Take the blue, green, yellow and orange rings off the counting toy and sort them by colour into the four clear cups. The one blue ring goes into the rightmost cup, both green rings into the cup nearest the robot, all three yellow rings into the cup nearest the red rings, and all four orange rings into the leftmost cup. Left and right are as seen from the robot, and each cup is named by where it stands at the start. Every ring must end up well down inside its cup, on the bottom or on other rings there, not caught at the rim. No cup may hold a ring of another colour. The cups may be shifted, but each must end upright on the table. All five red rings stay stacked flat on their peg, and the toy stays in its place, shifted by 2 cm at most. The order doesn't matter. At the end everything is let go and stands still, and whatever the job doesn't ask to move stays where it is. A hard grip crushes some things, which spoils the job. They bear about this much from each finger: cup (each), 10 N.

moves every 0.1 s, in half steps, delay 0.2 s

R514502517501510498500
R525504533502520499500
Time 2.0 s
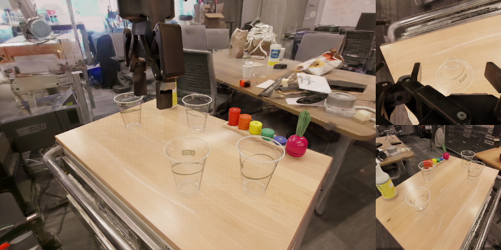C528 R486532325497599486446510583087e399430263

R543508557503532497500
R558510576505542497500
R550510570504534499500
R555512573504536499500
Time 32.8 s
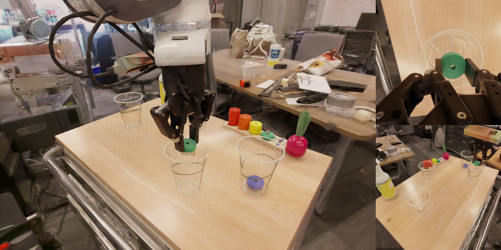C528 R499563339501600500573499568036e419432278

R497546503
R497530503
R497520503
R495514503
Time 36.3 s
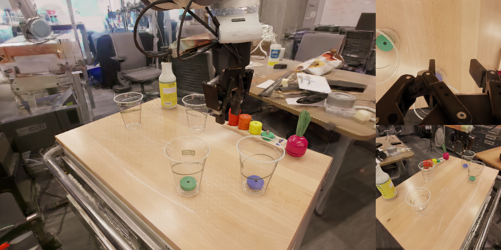C528 R525555362502600502573497568058e436442294

R566504543496502505500
R569506546496500505500
R578502553496500505500
R560504542496500505500
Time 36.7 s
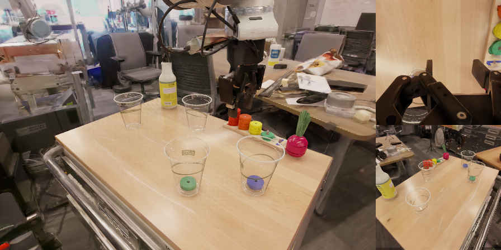C528 R533555368502600502573497568058e441447299

R564510545494502505508
R567514548494502505508
R577516555494502505506
R579532558496502505500
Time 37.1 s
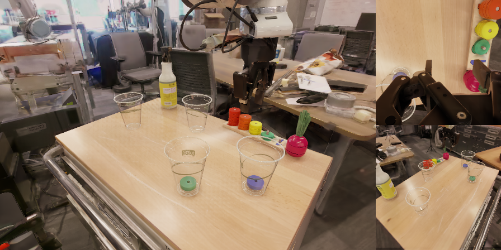C528 R541555375502600502573497568066e448455305

R579550556496502505500
R576564553496502505500
R562580542495502503500
R551588532
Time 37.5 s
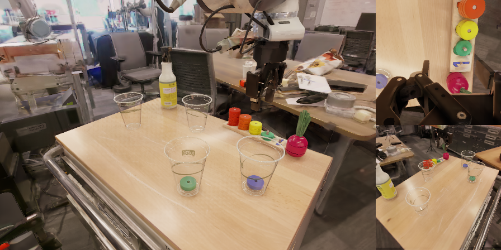C528 R552561384501600502573498568066e456469311

R537584522
R527568515
R518552510
R513540504
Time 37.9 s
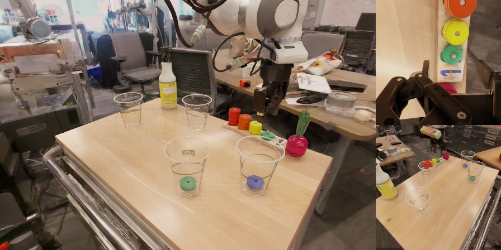C528 R557573387501600501573499569066e461481315

R508532500
R506528500
R504524499
R504522499
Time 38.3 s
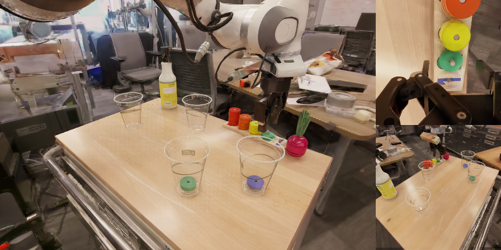C528 R558579388500600500573500569066e463487316

R506520500
R506520500
R508522500
R508516500
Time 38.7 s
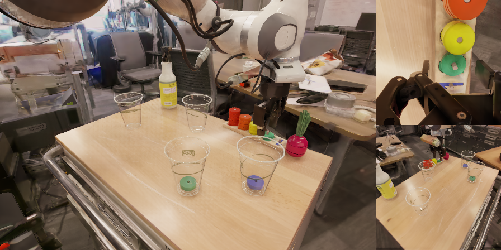C528 R557582387500600500573500569066e464489316

R508512500
R508506500
R506502500
R506502502
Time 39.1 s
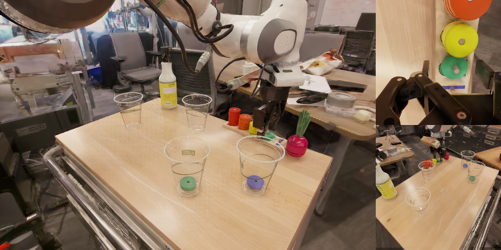C528 R557584387499600500573500569066e464490316

R506502502
R506502500
R504504499
hold
hold
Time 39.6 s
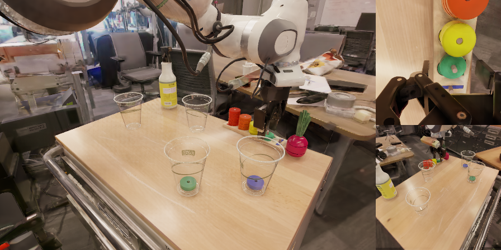C528 R558584388500600500573500569066e464490316

hold
hold
R499496498
R499498498
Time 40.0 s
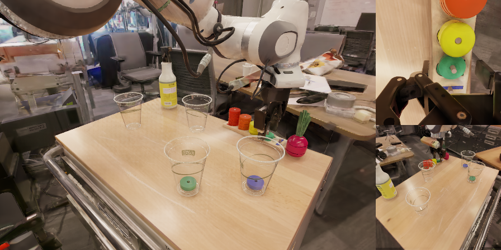C528 R558584388500600501574500568066e464491316

R499498496
R497498495
R497498495
R497498495498500501463
R497498495498500501463
R497498497498500501466
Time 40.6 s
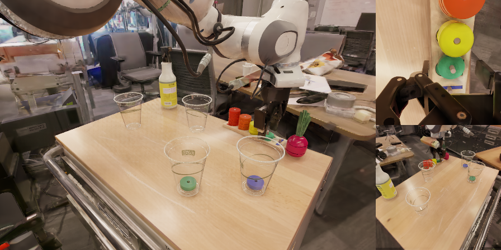C528 R558584388500600501574500567062e464491316

R499498498500500500475
R500500500500500500484
R500500500500500500492
R500500500500500500492
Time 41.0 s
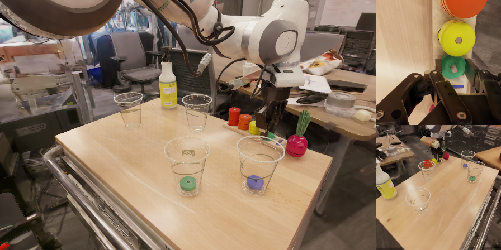C528 R558584388500600500574500567036e464491316

R500500500500500500492
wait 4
R498492499
R498484499
R498476499
R497470497
R495466496
R495464496
R494454494
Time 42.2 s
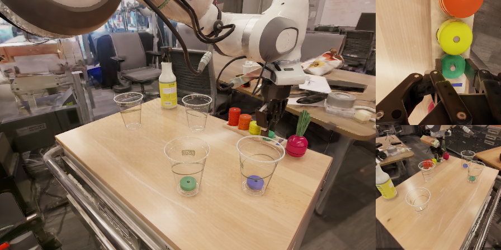C528 R559581388500600500574500567036e464490316

R494444494
R493410489
R492380485
R469366465
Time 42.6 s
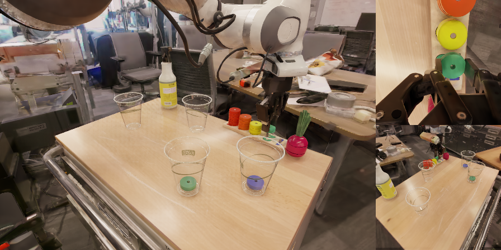C528 R559576388500600500574500568036e463487316

R446362446
R422400428
R401440415
R391470412
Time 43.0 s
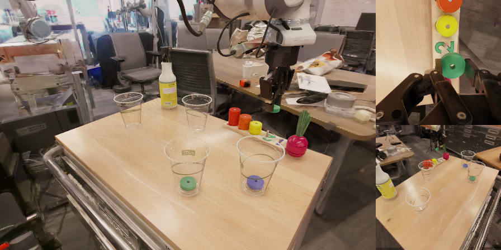C528 R557557385501600501574499567036e460476312

R411492429
R411502429
R412504427
R408502419
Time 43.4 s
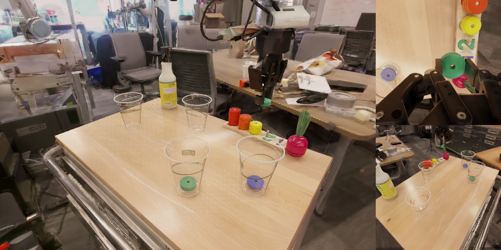C528 R546553377498600499574502567036e452460307

R423498430
R419494429
R418494427
R413496421
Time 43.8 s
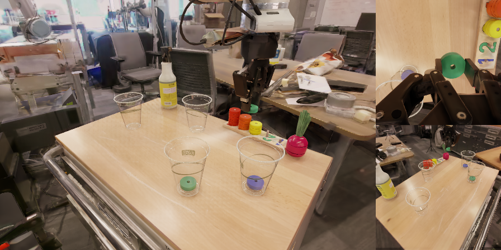C528 R536554369498600498574503567036e445451301

R429496432504500495490
R425494431504500495490
R424494428504500495490
R417494424504500495490
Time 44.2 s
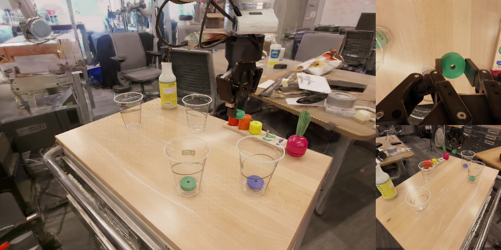C528 R525553361497600498574503568036e437443294

R431494437506500495490
R428494434506502494490
R428494434506502494490
R426496433506502494490
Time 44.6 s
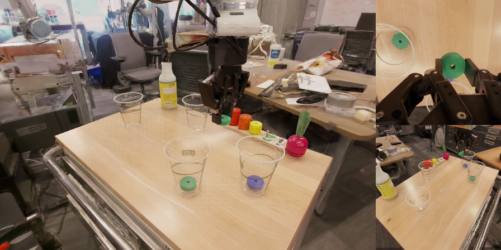C528 R515553353497600498573504568036e430438288

R431496439506502495490
R439498446506502495490
R450502453506502494490
R460506460506502494490
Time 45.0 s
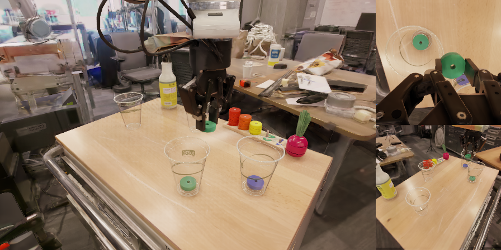C528 R507553347497600498573504568036e424434283

R466506467506502494490
R473506473506502495490
R478504476506502495490
R481502480506504495490
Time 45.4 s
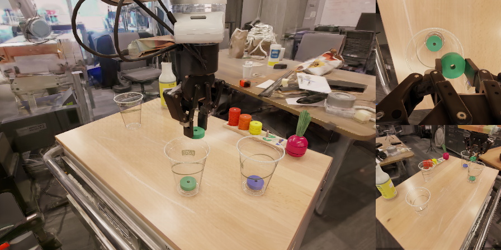C528 R502555342497600498573504568036e420433279

R481502480506504494490
R481502480506502494490
R484502483506502494490
R490500486506502495490
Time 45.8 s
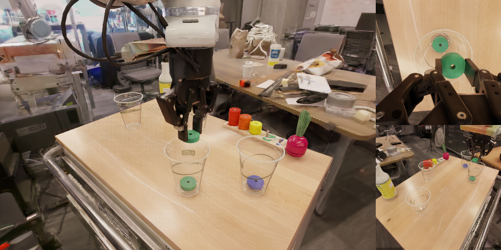C528 R500555341497600498573504568036e419432278

R495498490506502495490
R497496491506502495490
R498498493506502495490
R498498493506502495490
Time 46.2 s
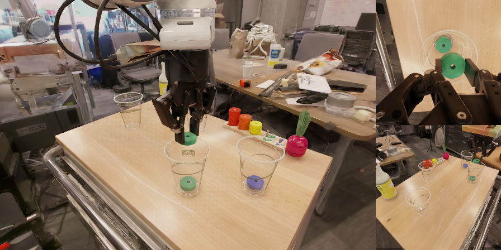C528 R499556340498600498573503568036e417432277

R496498493506502495490
R495498494
R497498497
hold
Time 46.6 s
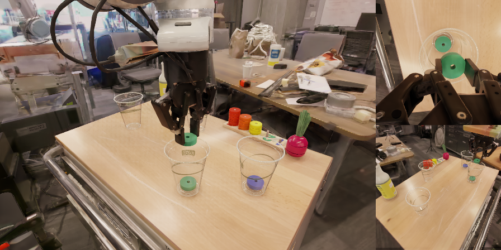C528 R499555339500600500573501568036e417432276

hold
hold
hold
hold
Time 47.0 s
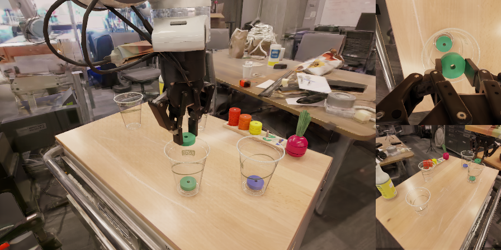C528 R498555339500600500574500568036e416431275

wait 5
R503520503
R503540503
R503560503
R499574502
R498572501
R498564501
R497546503
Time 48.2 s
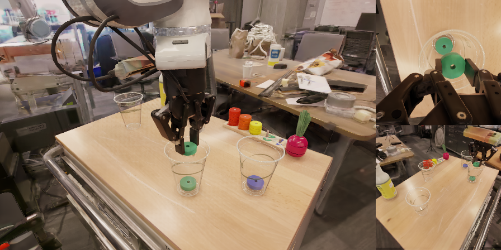C528 R499563339501600500574500568036e419432278

R497532503
R496518505
R496510505
R494504505
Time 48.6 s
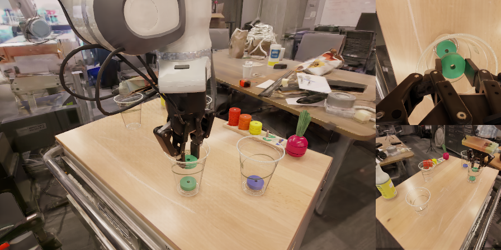C528 R499570338501600499574500568036e423434282

R494502505
R495502503501500502514
R495502503501500502506
R495502503501500502506
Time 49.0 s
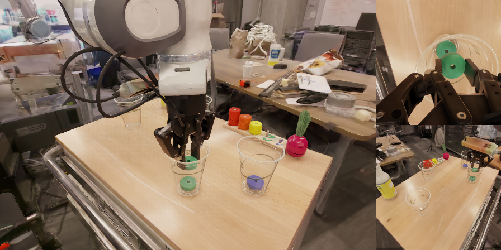C528 R499570339501600499574500567036e423434282

R495502503
R498502501
hold
hold
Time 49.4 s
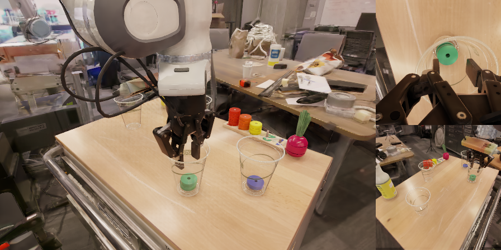C528 R499570339500600500575500567042e423434282

hold
hold
hold
hold
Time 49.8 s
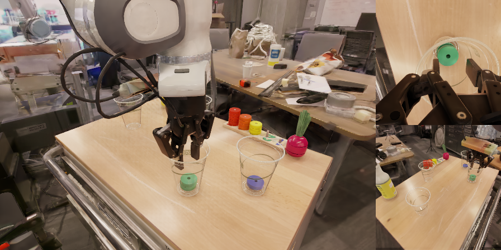C528 R499570339500600500574500567042e423434282

R500484500
R500468500
R500436500
R500406500
R519406520
R536418538
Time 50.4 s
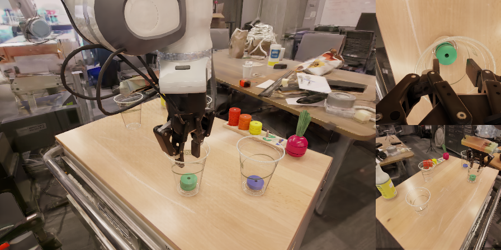C528 R500565340499600501574500567042e422433281

R551440551
R562466563498500501508
R569486569495502503508
R575502575495502503506
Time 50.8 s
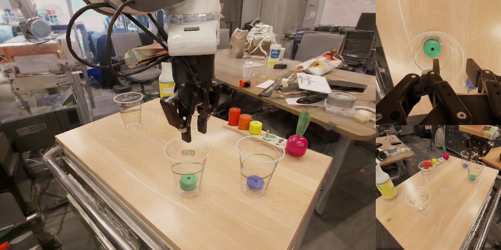C528 R505555346501600502573498568044e421433281

R561508561495502503500
R562508563495502503500
R564506566495504503500
R570500572497504503500
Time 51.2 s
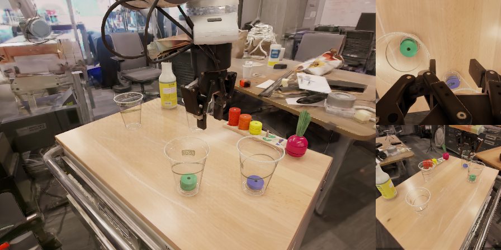C528 R514555356501600502573498569050e429437288

R557498559497504503500
R560500562497504503508
R564500566495504503508
R572500572495504503506
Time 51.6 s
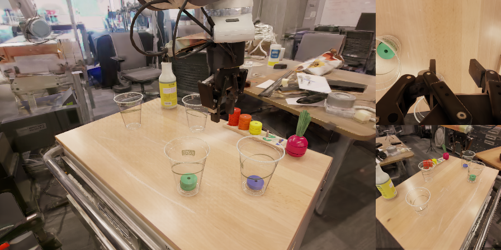C528 R521555363501600502573498569052e434441294

R559500560495504503500
R562502563495504503500
R565504566495506503500
R572502572497506503500
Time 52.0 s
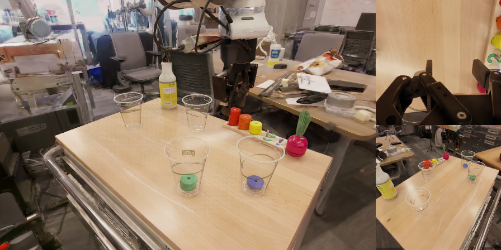C528 R529555372501600502572498569058e441448300

R561500561497506503500
R563512561498506501510
R567522562496506501510
R571528568496506501507
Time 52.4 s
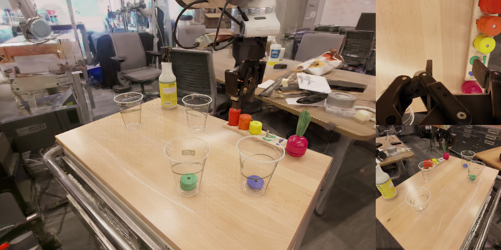C528 R537556381500600502572499569060e447456307

R560524556496506501500
R556542551498508501500
R550556542498508501500
R547564537498510501500
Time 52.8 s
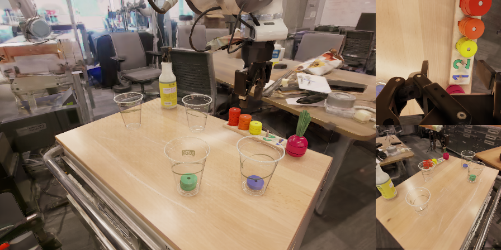C528 R545561390500600501571499570068e454468313

R541558531498510501500
R532554525498508501500
R524544516498508501500
R516534509498508501500
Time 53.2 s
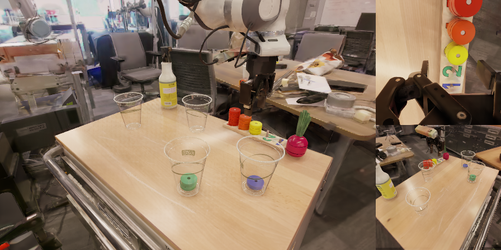C528 R549570393500600501571499570068e458477317

R513526506498508501500
R510520503498508501500
R508516502498508501500
R506514502498508501500
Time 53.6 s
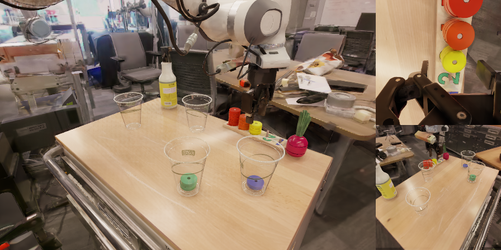C528 R550575395500600501571500570068e460483318

R506514502499508502500
R506516502499510502500
R506512500500508500500
R508506500498508499500
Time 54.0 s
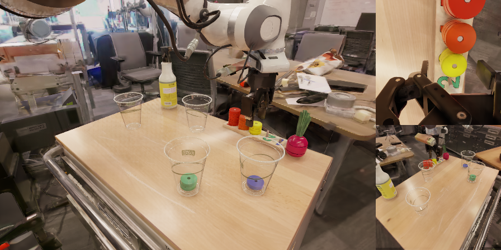C528 R550578395499600501571500570068e460485319

R508500500498508499500
R508498502498508499500
R508498500498508499500
R506498500498508499500
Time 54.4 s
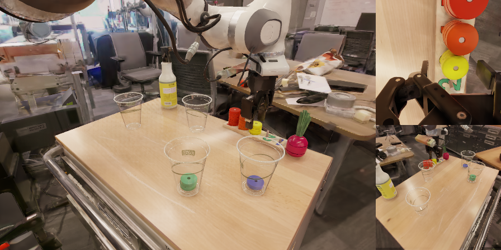C528 R551579395499600501571500570068e461487319

R505498497498506499500
R503498497
R501498496
R501498496
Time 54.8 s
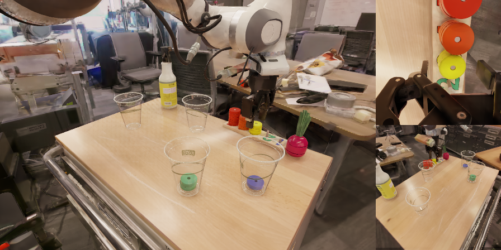C528 R551579395499600501573500568068e461487319

hold
hold
hold
hold
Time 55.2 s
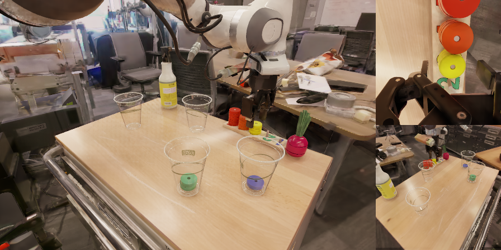C528 R551579395499600500574500567068e461488319

hold
hold
R498502499500500500461
R498500499500500500461
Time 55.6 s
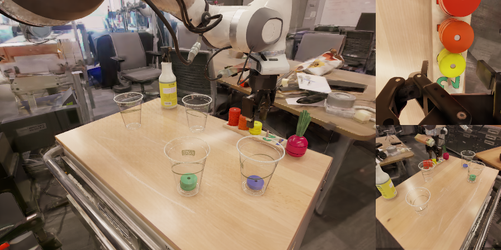C528 R551579395500600500574500568068e461488319

R498500499500500500464
R498500499500500500473
R498500499500500500482
R498500499500500500491
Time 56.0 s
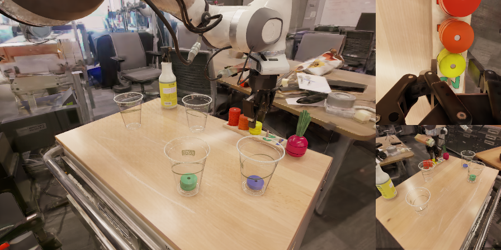C528 R551579395500600500574500568038e461488319

R498500499500500500492
R498500499500500500492
R498500499500500500492
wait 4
R498494499
R497486497
R497476497
R497468497
R497438497
R495412494
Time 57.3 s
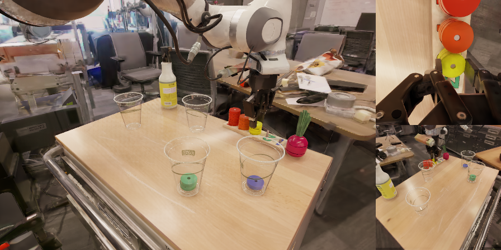C528 R552578395500600500574500568036e461487319

R476382495
R458360500
R434380505
R410412508
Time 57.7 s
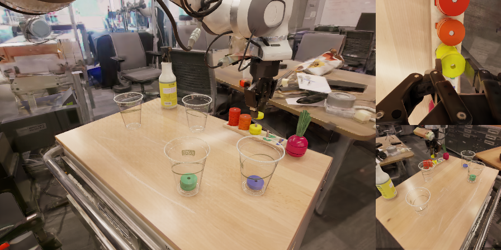C528 R550563396501600501574499568036e458480318

R395444508
R417472498
R419486498
R420494501
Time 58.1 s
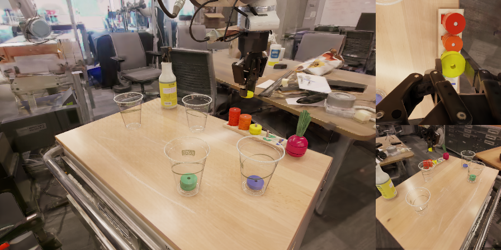C528 R538554400499600500573501568036e452470317

R413496505
R430494504
R425490504
R425488504
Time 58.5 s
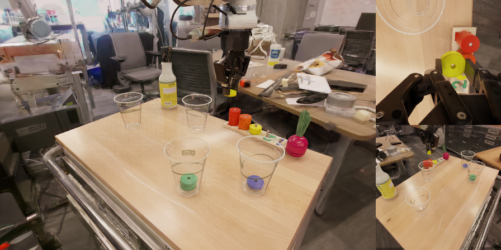C528 R527555401498600499573502568036e447464316

R425488504
R434488505
R444492504
R456496501
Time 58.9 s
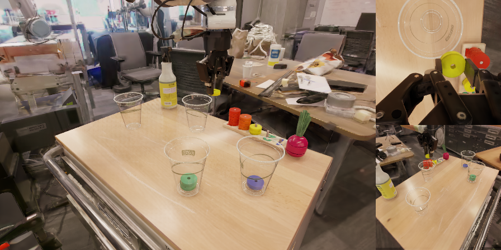C528 R516554404498600498573502568036e442459315

R467500498
R475500499
R482498499
R485496500
